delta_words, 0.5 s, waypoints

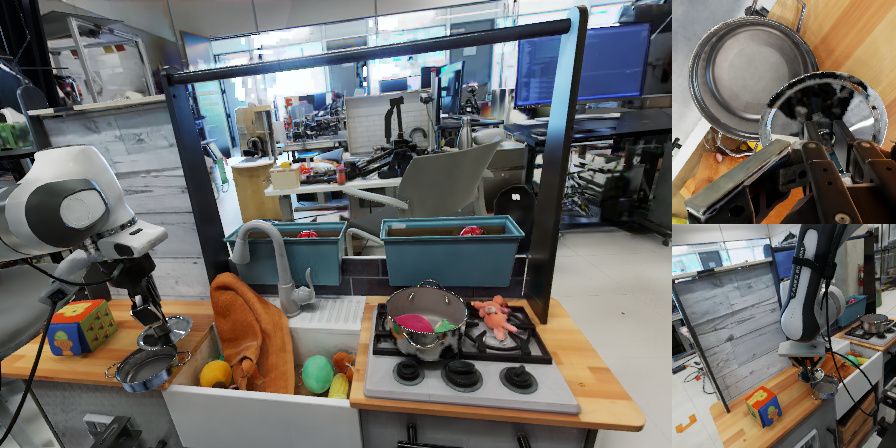R -375 372 515, 9 99 6, -46 -1 89, 18. Camera 433, -4 36 93, 100 10 0

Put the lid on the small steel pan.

R right 3 up 15 near 57 tipnear 1 ccw 1 close 18
